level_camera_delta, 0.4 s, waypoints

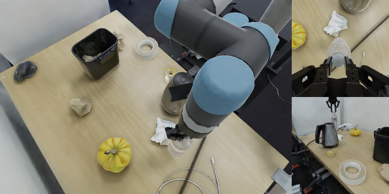R 112 512 139, 1 100 0, 97 -1 23, 25. Camera 780, 0 89 45, 100 0 0

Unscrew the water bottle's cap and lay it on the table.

R415492614500523500475
